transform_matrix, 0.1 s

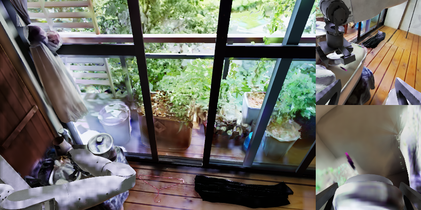R 463 -78 415, 5 -1 -100, 32 95 1, 80. L 252 63 599, 44 -87 -22, -86 -48 16, 70. Camera -215 -782 1713, 72 18 -67, 18 -98 -7
right matrix: -0.947 0.319 0.052 0.463 0.318 0.948 -0.010 -0.078 -0.052 0.007 -0.999 0.415; gripper: 0.080
left matrix: 0.247 -0.864 0.439 0.252 -0.115 -0.476 -0.872 0.063 0.962 0.165 -0.217 0.599; gripper: 0.070

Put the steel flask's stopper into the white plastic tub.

right matrix: -0.949 0.311 0.043 0.462 0.310 0.950 -0.019 -0.079 -0.047 -0.005 -0.999 0.374; gripper: 0.070
left matrix: 0.247 -0.864 0.439 0.252 -0.117 -0.476 -0.871 0.063 0.962 0.164 -0.219 0.599
